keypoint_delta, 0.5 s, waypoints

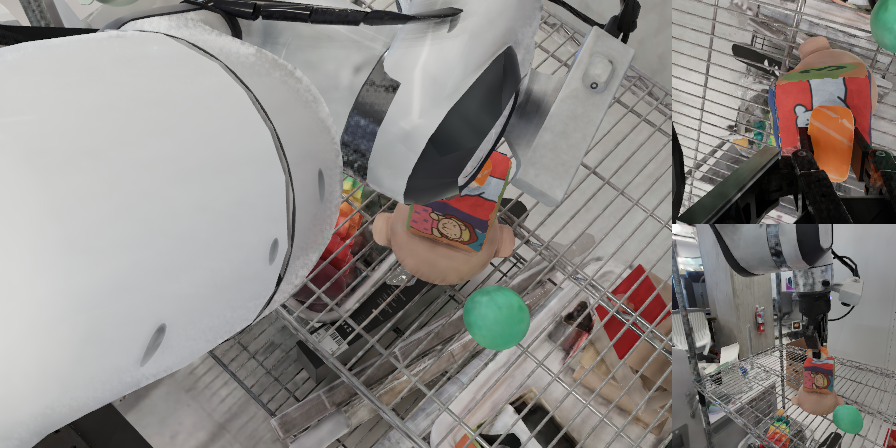R 119 669 414, 12 98 17, -48 21 -85, 31. Camera 837, 0 89 46, 100 0 0

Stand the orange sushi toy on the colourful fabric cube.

R506512503481507475511493529
